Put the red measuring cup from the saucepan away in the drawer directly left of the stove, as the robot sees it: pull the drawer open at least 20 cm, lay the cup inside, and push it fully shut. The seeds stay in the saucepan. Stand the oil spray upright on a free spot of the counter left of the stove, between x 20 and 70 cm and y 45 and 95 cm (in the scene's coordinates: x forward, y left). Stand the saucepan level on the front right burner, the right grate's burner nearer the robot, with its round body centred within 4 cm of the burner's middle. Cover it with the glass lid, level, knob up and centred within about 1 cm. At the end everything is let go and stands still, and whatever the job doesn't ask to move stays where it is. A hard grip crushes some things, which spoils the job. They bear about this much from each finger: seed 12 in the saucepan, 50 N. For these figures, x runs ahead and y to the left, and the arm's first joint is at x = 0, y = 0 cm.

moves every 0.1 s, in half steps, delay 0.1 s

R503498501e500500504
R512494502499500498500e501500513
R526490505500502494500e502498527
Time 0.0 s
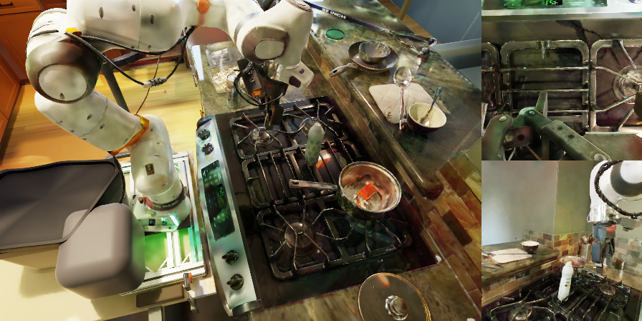C553 R522662407486599495479502598087e421578369

R543482506501502491500e507498545
R563476511501502487500e513498559
R579472514501500487500e523498573
R591474517501498487500e536498580
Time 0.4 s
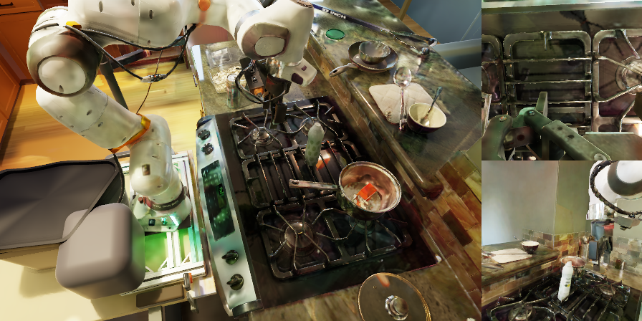C553 R527660407490599494481504598087e421578374

R601478520502498488500e549498584
R607482520504496490500e561498581
R611486520504496490500e570500573
R613490519507494491500e575500565
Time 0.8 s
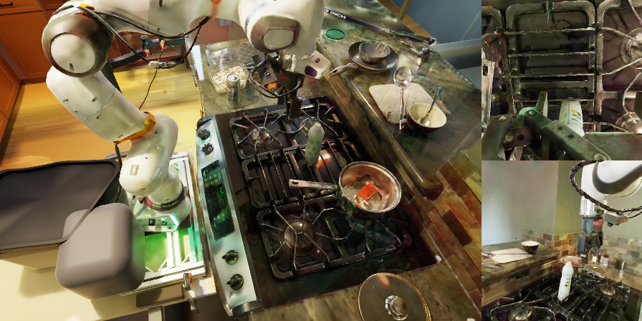C553 R539658409498600493482506598087e425578386

R611492520508494493500e578502555
R606494518510492492500e578504544
R599494516510492494500e574504535
R590494516512492493500e568504524
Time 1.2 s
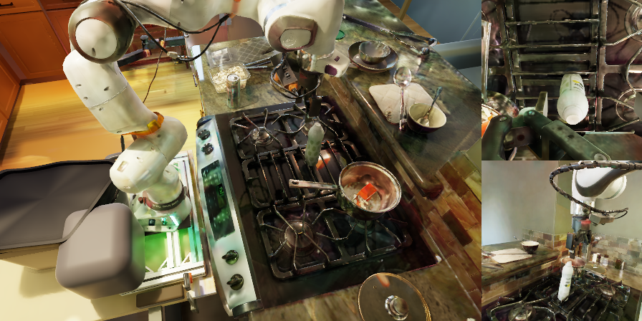C553 R553658411502600495480505598087e435579394

R581492513510494494500e561504517
R567492512510494494500e549502509
R549490510509496496500e536502505
R532490511507496497500e524500501
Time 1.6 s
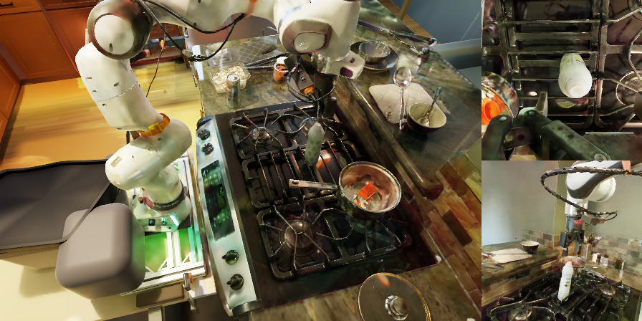C553 R563659411504600499479502598087e442579397

R521490509506496498500
R516490509
R514492507
R514492507
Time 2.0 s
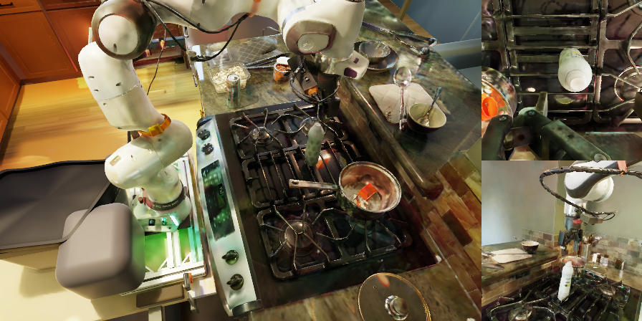C553 R565658412505600500478501598087e444579397

R511494506
R508496503
R504498500
hold
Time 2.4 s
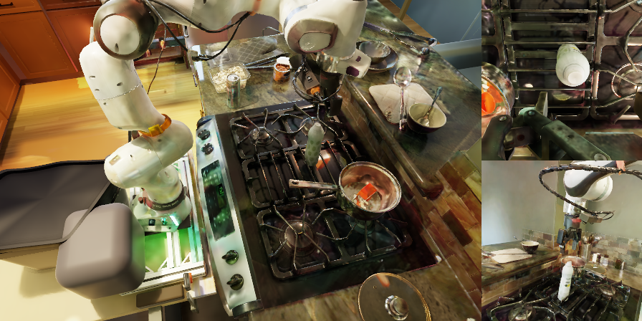C553 R567657412505600501477500597087e444579397

hold
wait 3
R497530493499500496500
R497558486500500494500
R491586478500500494500
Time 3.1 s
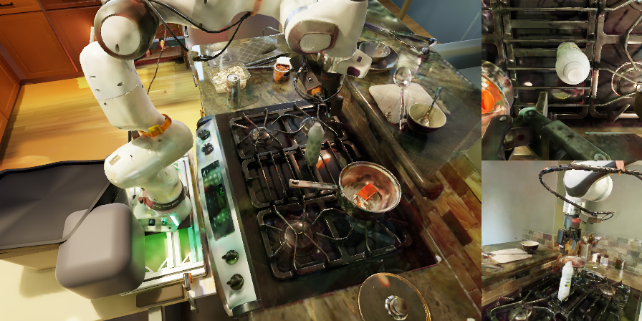C553 R567658412506600502477499597087e445579397

R487576477
R486580482499502496489
R491584488499500496489
R495586493499500496493
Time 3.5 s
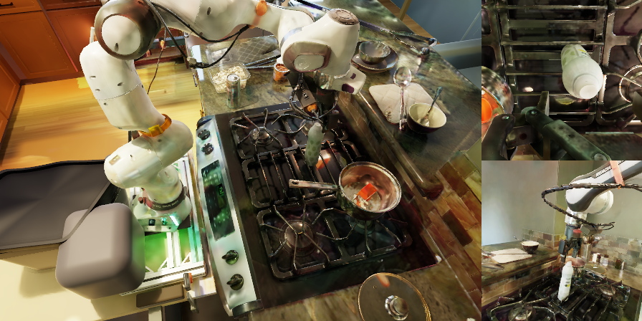C553 R567669410509600503477499597080e445579397

R496578495
R497564493
R497542493
R497526493
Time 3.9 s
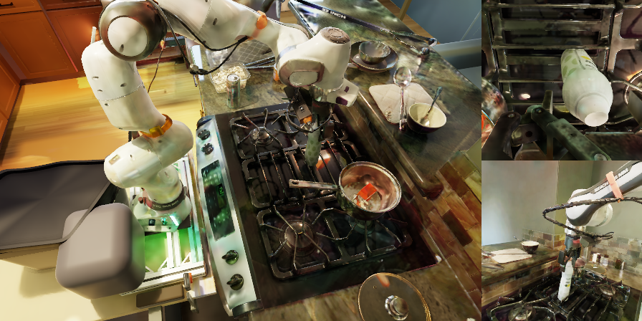C553 R567679410510599503477499597078e447579396

R497514493498502501460
R497510493496502500460
R494510491496502500460
R494510491496502500460
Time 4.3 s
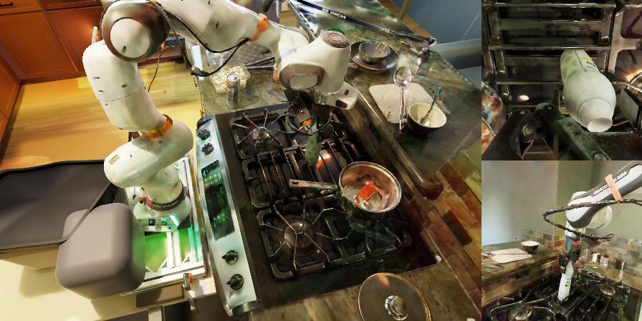C553 R567681410510599504477498597059e448579396

R494508491496502500460
R494508491496502501460
R494508491496502501460
R494508491496502501460
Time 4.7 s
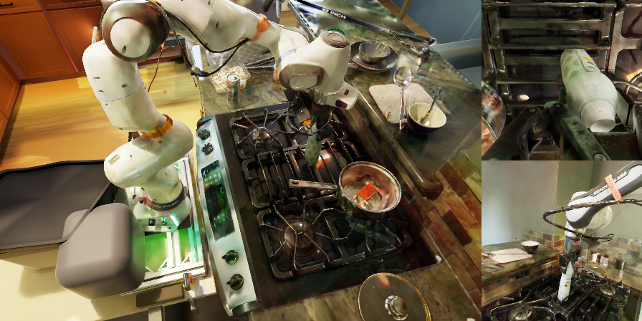C553 R568681410510599504477499597051e448579396

R493508494
R493508494
R493508494
R493508494
R491488495
R489470494
R487444494
R483420496
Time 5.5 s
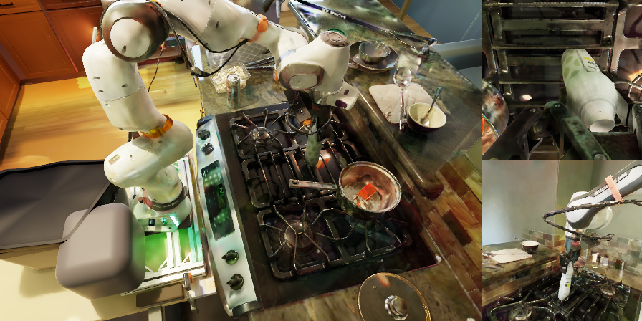C553 R568680409510599503478500597050e447579396

R482384499
R483356505
R483338511
R483330516504494499490
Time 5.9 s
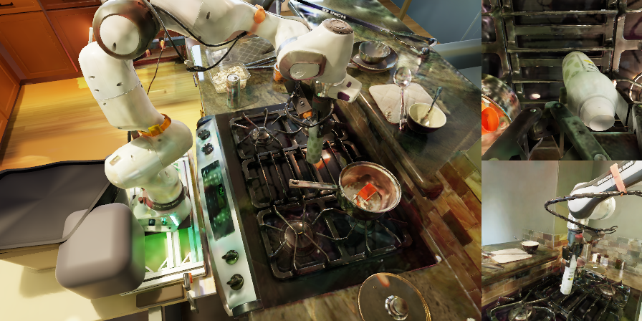C553 R566670406509600500480502598050e443580398

R486368519506492498490
R488408520506492498490
R491444521508492499490
R491462521509492501490
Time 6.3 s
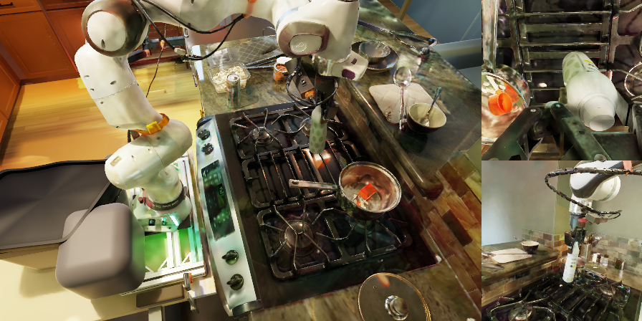C553 R565656406510599498480504598050e439581400

R493464520509492501490
R493464520509492501490
R497466519506494500490
R499474513504496500490
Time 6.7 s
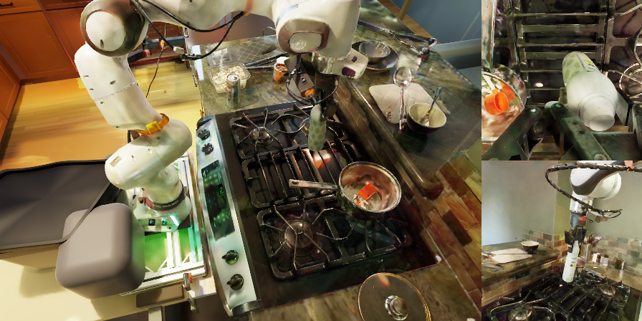C553 R564654407509600501478502598050e438581400

R499486509
R499496503
hold
R501504497
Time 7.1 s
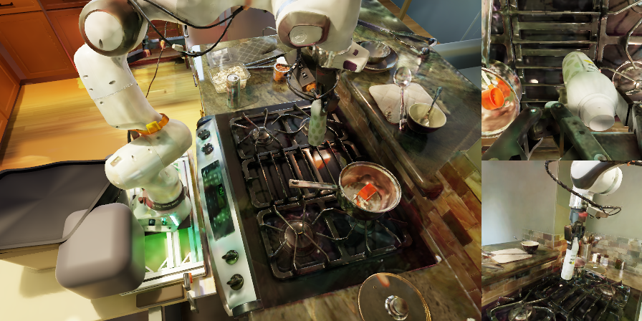C553 R564651409509600502477500597050e438581400

R501504497
R501504497
R501504497
R501504497
R501504497
R501504497
R501504497
R500506504e501498497
R497510520499496503490e508496488
R490516545497490508490e518490475
R481524577493482514490e534486461
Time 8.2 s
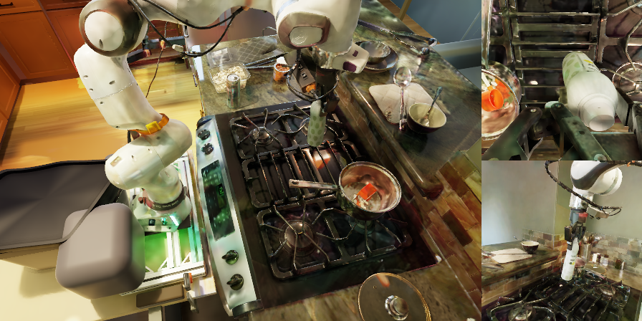C553 R563652409509600502476500597050e438580400

R472530608488474520490e553482444
R467528634485470521490e576482433
R463524655485464521490e598484422
R458516670486462519490e620490418
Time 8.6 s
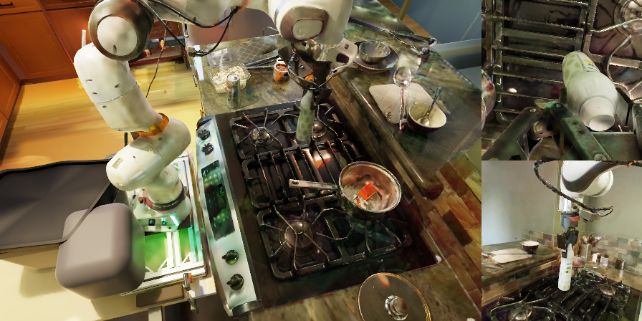C553 R557657423500600496462504592050e443579395

R456510681489460515490e640500420
R453504689490460513490e659516430
R451502694493460509490e676532445
R452496698500464504490e685550462
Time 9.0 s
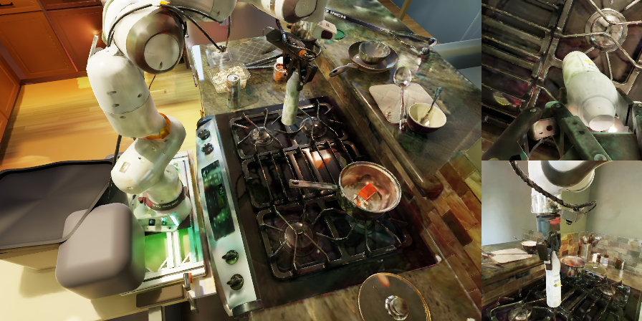C553 R548659448496599486442510581050e456578386

R453488700506468500490e688568479
R454484697513476499490e685586499
R454486693517482500490e677602522
R458492685520490501490e664616544
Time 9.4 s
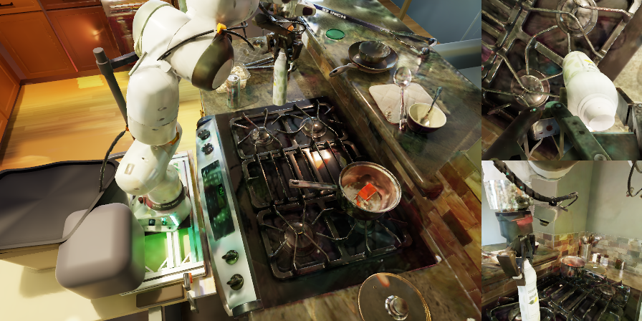C553 R539658478504599485427513567050e480586385

R460502675520498503490e647626562
R464512663522504506490e627630574
R466520652521510509490e604630583
R470528635518514512490e582626586
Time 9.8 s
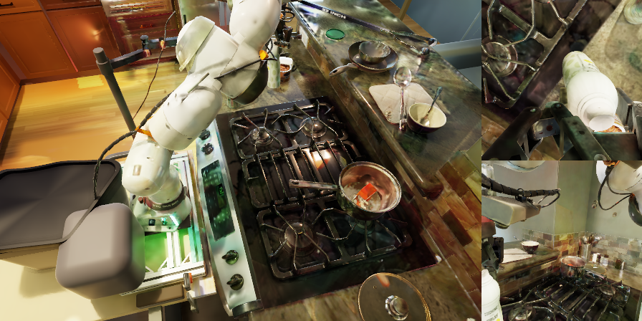C553 R535658497506599492425510565050e496598390

R471532617515516511490e561614583
R473530599512516513490e541600576
R474524579508514510490e526580565
R477512561507512508490e514556551
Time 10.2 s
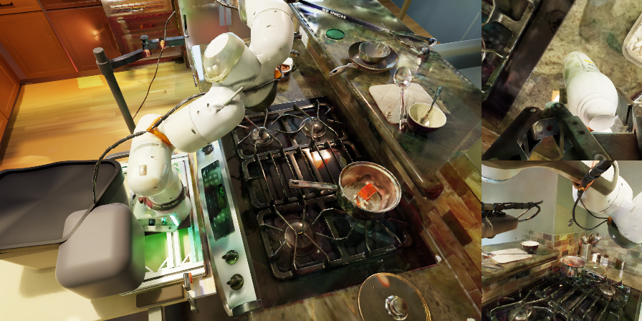C553 R532665512502600497429503570050e506614399

R480498542506508504490e503532535
R484488530504506500490
R486482523
R487480520
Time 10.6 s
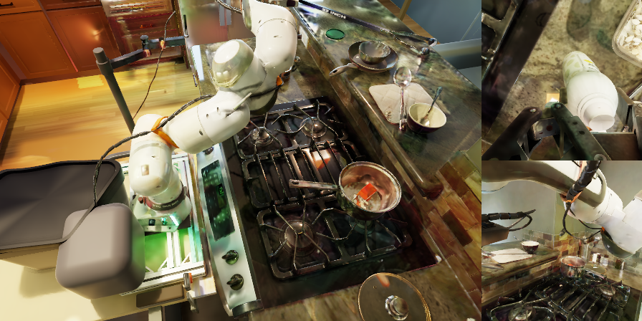C553 R532668515499600499430500572050e508619402

R485480521
R485482521
R486486519
R491492514
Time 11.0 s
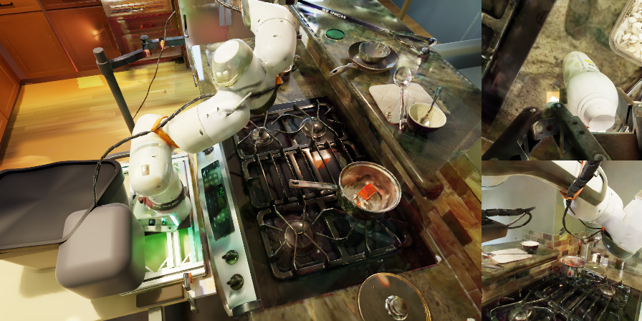C553 R531666516500600499431500573050e507619403

R497496508
hold
R506502498
R503502497
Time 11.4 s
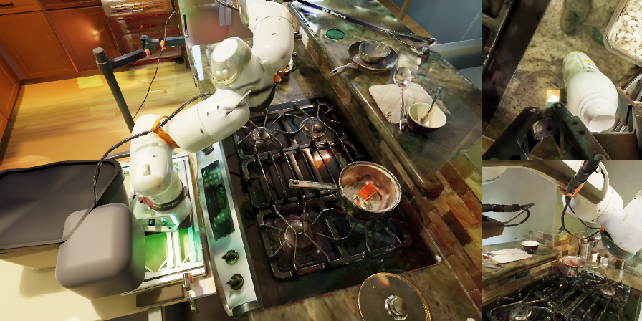C553 R530665518500600500432501573050e506619404

R501502497
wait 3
R499530498
R499560498
R499584498
